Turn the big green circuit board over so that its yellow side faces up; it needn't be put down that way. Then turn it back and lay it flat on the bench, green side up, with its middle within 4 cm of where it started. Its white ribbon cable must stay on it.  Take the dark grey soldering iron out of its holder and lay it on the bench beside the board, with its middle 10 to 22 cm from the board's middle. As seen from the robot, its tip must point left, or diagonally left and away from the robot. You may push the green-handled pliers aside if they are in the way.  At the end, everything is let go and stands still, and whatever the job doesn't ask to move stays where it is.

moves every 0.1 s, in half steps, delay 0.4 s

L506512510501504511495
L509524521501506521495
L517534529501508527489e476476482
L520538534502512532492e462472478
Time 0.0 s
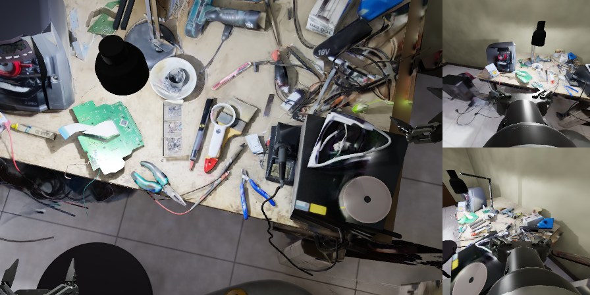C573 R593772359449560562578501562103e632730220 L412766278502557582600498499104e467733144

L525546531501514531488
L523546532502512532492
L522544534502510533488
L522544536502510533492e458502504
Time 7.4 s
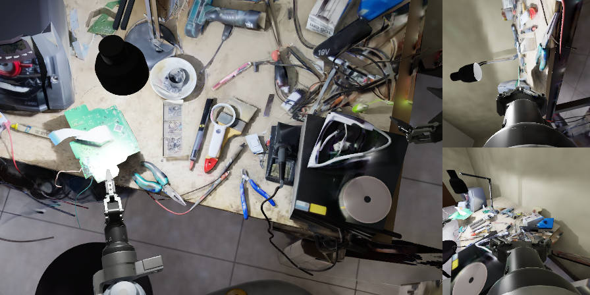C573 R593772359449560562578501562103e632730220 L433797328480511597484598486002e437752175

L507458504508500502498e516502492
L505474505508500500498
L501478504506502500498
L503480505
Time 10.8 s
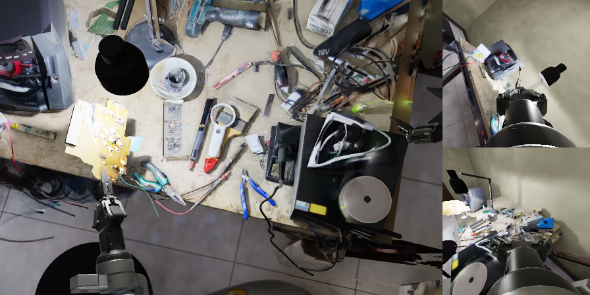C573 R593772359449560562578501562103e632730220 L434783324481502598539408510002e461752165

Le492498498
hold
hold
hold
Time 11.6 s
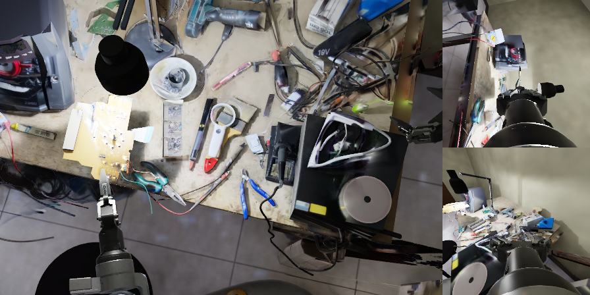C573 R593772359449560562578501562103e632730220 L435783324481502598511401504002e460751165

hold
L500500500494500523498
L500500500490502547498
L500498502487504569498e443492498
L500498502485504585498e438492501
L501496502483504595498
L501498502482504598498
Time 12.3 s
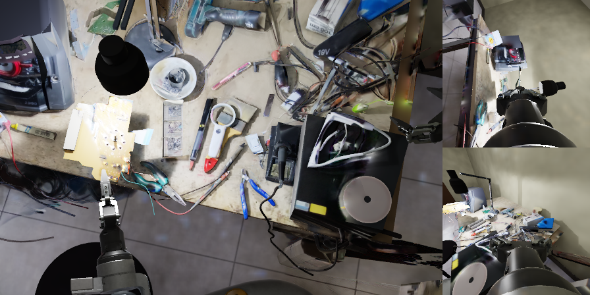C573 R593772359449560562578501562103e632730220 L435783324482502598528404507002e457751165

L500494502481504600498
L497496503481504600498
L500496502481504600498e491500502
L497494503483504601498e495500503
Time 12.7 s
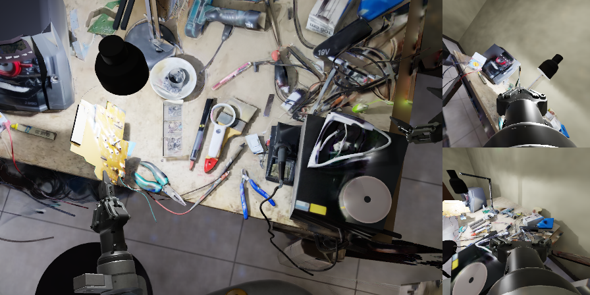C573 R593772359449560562578501562103e632730220 L434783323483503599584448516002e448749165

L494496500483502601498
L494498500481504602498
L498496501481504600498
L499490504483504601498e465492510
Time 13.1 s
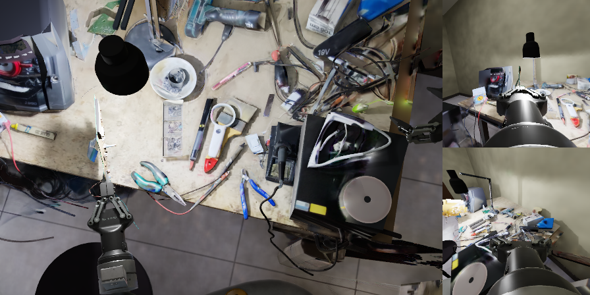C573 R593772359449560562578501562103e632730220 L434781324484505599596525515002e442748165

L501490504485504593498e466492512
L497492503485504585498
L490516514492510556498
L485536527500518525498
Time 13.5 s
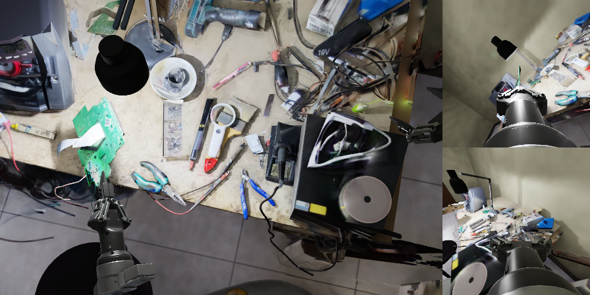C573 R593772359449560562578501562103e632730220 L434781324482507598549587503002e435746167

L474558531499520520498
L468562529499520520498
L471556526498516518498
L470556528498516518498
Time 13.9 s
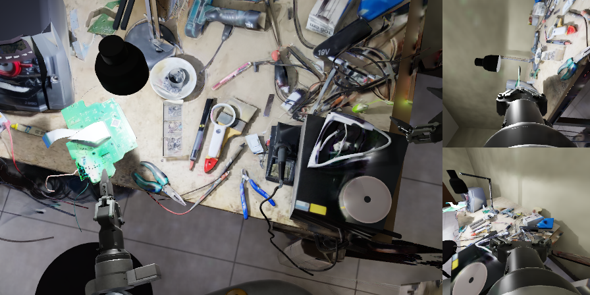C573 R593772359449560562578501562103e632730220 L434784326488506599510599495002e427745172

L476556531500520518498
L470554528498518518498
L471556524498514516498
L480552524499512512498
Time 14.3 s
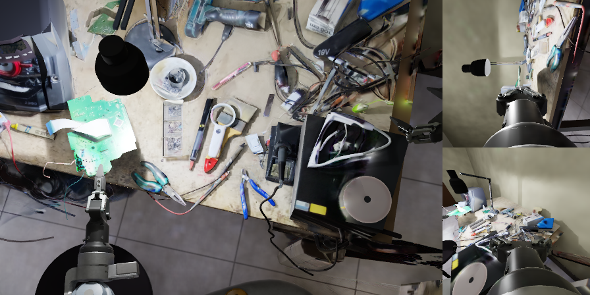C573 R593772359449560562578501562103e632730220 L431796332502507600496600493002e421746181

L483548520500508510498
L486528513500504506498
L494524509
L500522508
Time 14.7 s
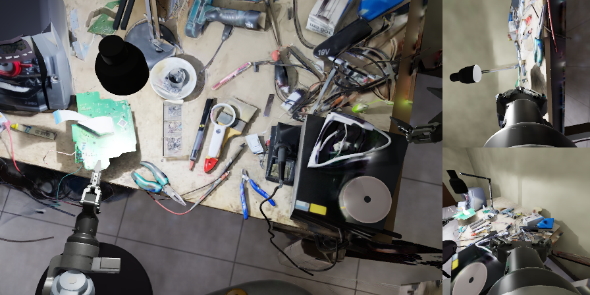C573 R593772359449560562578501562103e632730220 L427808337513510599484598493002e418748191

L502522509
L498516508
L496510507
L499504506
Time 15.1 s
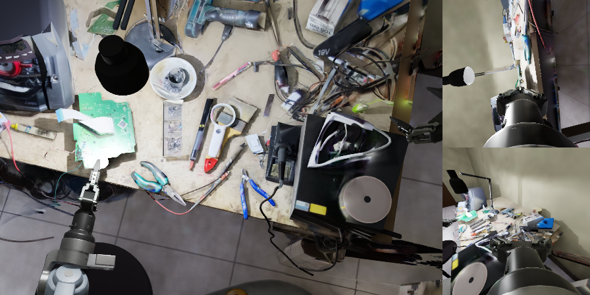C573 R593772359449560562578501562103e632730220 L425814339515510598481598493002e419750197

L499504504
L501504502500500500498
L500506502498500501498
L501506502
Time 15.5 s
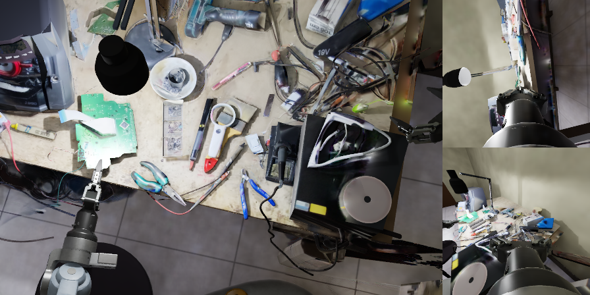C573 R593772359449560562578501562103e632730220 L425818340514511598481598492002e420752199

L500506502
L500506500498500500518
L500506500498500500518
L500500500500500500514
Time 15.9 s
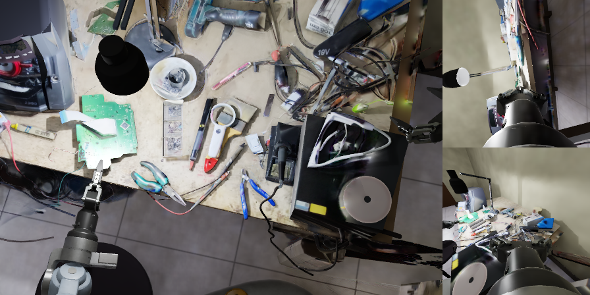C573 R593772359449560562578501562103e632730220 L425819340514511598480598492002e421752200

hold
hold
hold
hold
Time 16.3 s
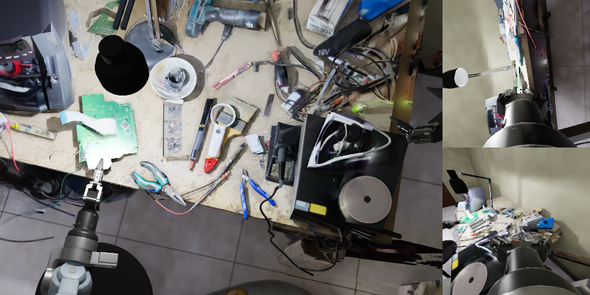C573 R593772359449560562578501562103e632730220 L425820340514512598480598490018e420752200

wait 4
R483502492497506497500 L496496474
R468504486493510496500 L492494449
R442504475491512496490 L496496441493506502500
R435504471489518493491e532452487 L504488451487512501500
R423498469489518493487e580390510 L512474476483518502500
R426510459484514490492 L522474493478524505500
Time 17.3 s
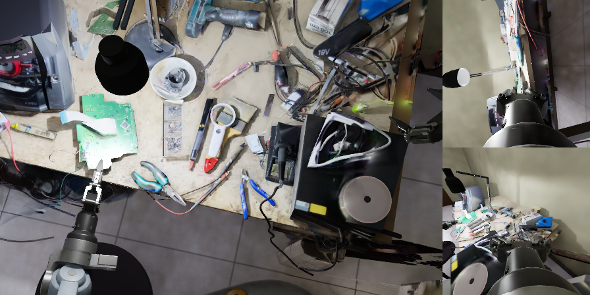C573 R590772357453562563581502559103e633728219 L424819335514512598480598491019e418750197

R449512467489506493495 L518478502487516501500
R451508473491508494493e532456539 L516478504487516501500
R443510471487518495494e533456566 L523486498477522502500
R449502475493506496495 L507476506487514503500
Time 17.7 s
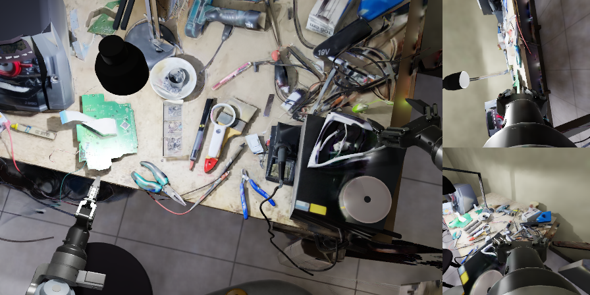C573 R579773352466570563589503545089e639719221 L426817328526526593476595480019e410742190

R450500477493506496492 L515476508487514503505
R444504476489518493493e501512581 L522488495476522504505
R449496483495508497500e509490572 L509476506489516503500
R451496484495506497493 L511476507489514501500
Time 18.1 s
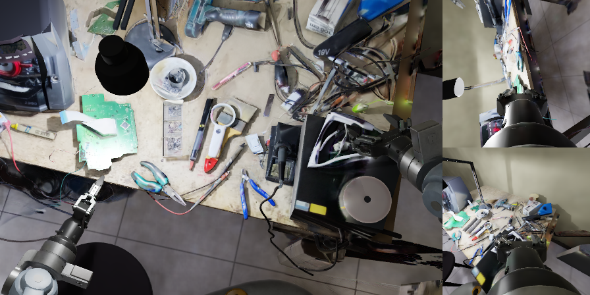C573 R569775347474575561593502538082e646711231 L428813329535536587472592473019e403735191

R447506474489518493494 L520488495477522502500
R447496483494508499500e480526571 L506478508487514503500
R444494486494508499493e470534573 L510478509486512505500
R450502479490516491494 L522490495476520506500
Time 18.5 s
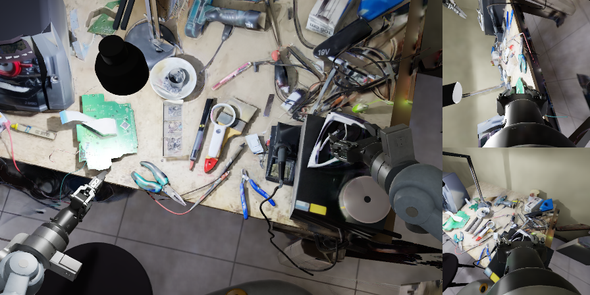C573 R562777343484580558596500526074e645713244 L432812328545549575467587463023e398731194

R444498484494508500495 L510478509489514503500e477476535
R448498487494510499492e485456626 L513490514485508509505e478478538
R446506476489518493493e487312752 L526508502471508516505
R470500486492512490500e483324708 L527486515487508509500
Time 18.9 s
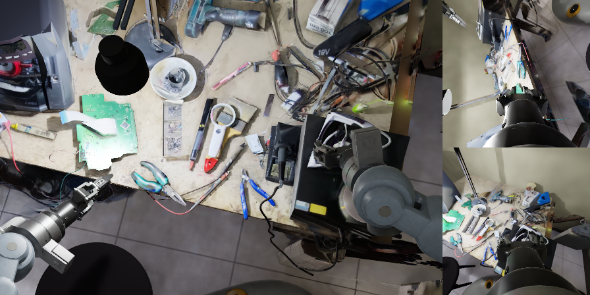C573 R552778337495585552599497515065e639720259 L435809328552561560459580456023e394728199

R479504484491522485493e433288727 L529496515488502514500
R475506484488528483494e370254733 L530518512476498521500e502506550
R489502493494524482500e381292679 L537496517487502511500e498500543
R498508508496526476492e362336647 L526500519486500513500
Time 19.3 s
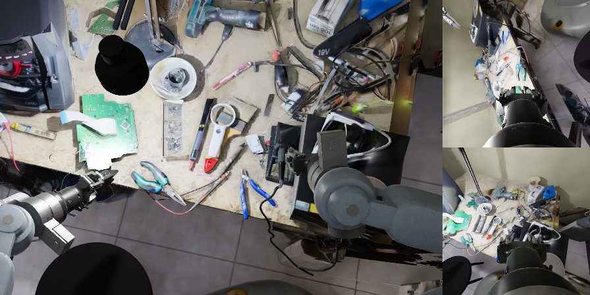C573 R538778333494588548599500513058e630715282 L438807331550570551451571449028e392726207

R489522510494526474493e346382614 L526518513476496523500
R484510517500512485495 L533500516489500512500
R493532513499502489494 L529498517489500512505
R498556508495502488494e443500523 L517516513479496519505
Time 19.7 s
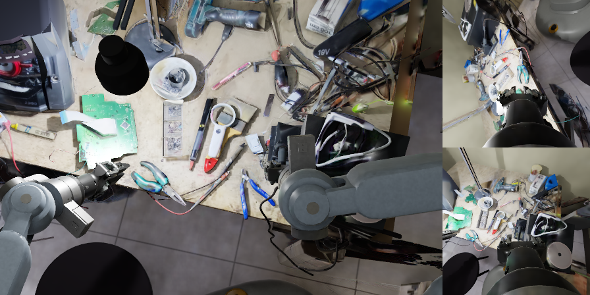C573 R532782326506592538600494499050e615693310 L441812332538583540444555438028e393727216

R497550503494502490500e445488521 L532502520487498511500
R505536514498500491500 L517504513489498512500
R505536512500500494500 L510512509486498515500
R506538508498500493500e467492510 L523506514489500512500
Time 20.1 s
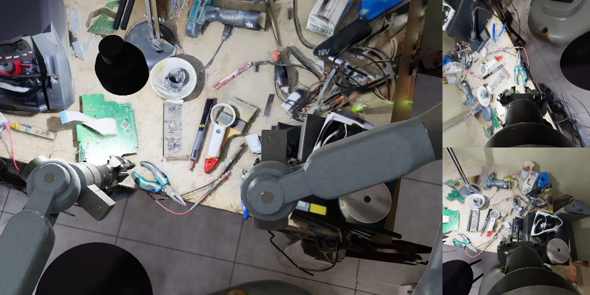C573 R529789327517592535599484495042e597682322 L449813335528592528439540431032e397731226

R505530505498498493500e464482512 L512506511489498510500
R505514512 L502504507492498506500
R504514507500500498495 L505502505495498505500
R503514505500500498495e480490505 L503504503494498507500
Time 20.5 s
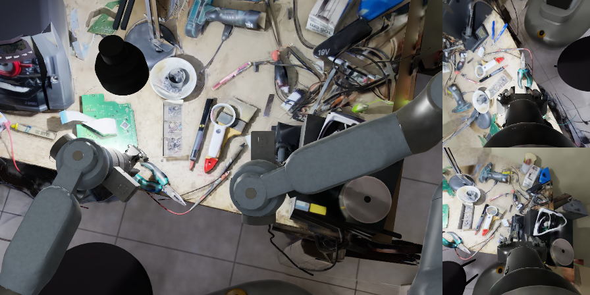C573 R530797328521592533598479495040e590682325 L453815337519596521437528428032e402734236

R501516502e476486506 L509504506494500507500e503490528
R502510507500498498500 L504504507495500505500e499484529
R503512505499500498500 L500502506497500505500
R503512503 L503504503495498505500
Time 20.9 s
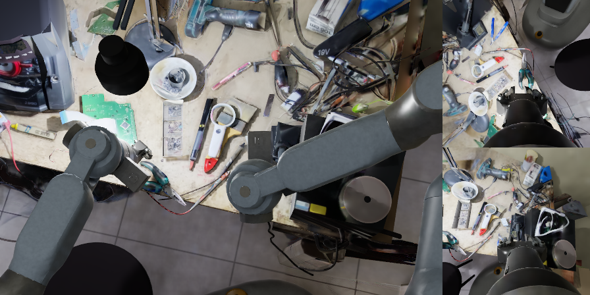C573 R530800329523592533597477496037e585680326 L455816338515598516437521425032e405734242

R501512502499500498500 L505504503495498505500
R502508500e487496503 L501502504
Re489494501 Le492488506
Le491488504
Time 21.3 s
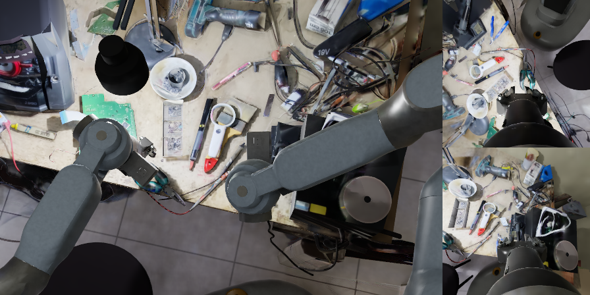C573 R531802330524591533597476496036e582679326 L456817339511599512437516425032e406733246

L495498503
hold
hold
hold
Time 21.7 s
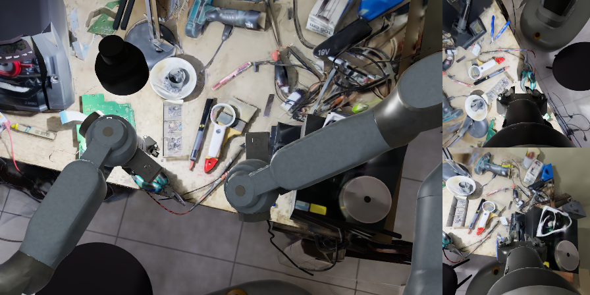C573 R531803330525591532597475497036e581679327 L456817340510599511437515424032e407733248

hold
hold
hold
hold
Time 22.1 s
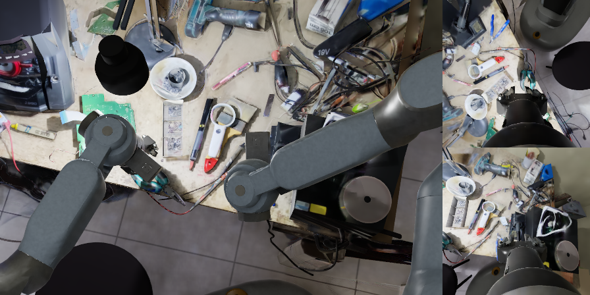C573 R531803330525591533597475497036e581679327 L456817340510599511437515424032e407732249

R504520509 L499510496495498505500
R508536516 L498518491490494508500
R511534513 L500518494492496506500
R508526510 L497518497495498505500e500486518
R506524508 L497518497e496482517
R507522506 L496514501
